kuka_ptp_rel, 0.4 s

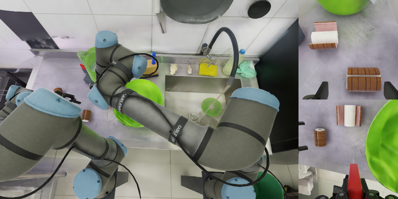R joints -29 -117 -69 -83 111 52, 368 277 498, -28 17 -94, 12 -97 -21, 19. L joints -29 -103 -117 -87 69 155, 359 473 319, 3 -68 -73, -100 -4 0, 82. Camera 62 56 1223, 39 2 -92, 6 -100 0

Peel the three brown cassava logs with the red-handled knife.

R: PTP_REL {A1 0.00, A2 0.02, A3 0.03, A4 -0.07, A5 -0.03, A6 0.00}
R: GRIP(0.1)
L: PTP_REL {A1 1.30, A2 -1.21, A3 1.09, A4 -1.66, A5 0.76, A6 2.07}
L: GRIP(81.8)
